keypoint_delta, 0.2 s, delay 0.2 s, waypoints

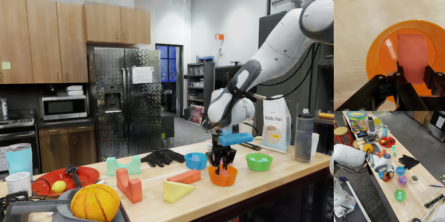R 218 398 890, 1 100 -1, -93 1 -36, 31. Camera 440, 0 15 99, 100 2 0

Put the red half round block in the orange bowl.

R503502495468500493526499515
